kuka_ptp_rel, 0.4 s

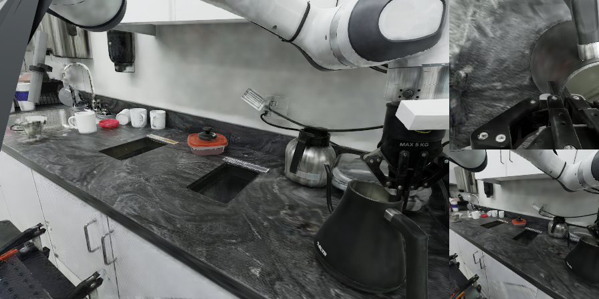R joints -33 42 -25 -70 13 115 -79, 487 -596 149, 0 -13 -99, -36 92 -12, 5. Camera 46 -507 348, 80 48 -36, 53 -84 7

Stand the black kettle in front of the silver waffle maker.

PTP_REL {A1 0.08, A2 0.18, A3 0.13, A4 -1.40, A5 0.36, A6 1.67, A7 -0.02}
GRIP(0.1)
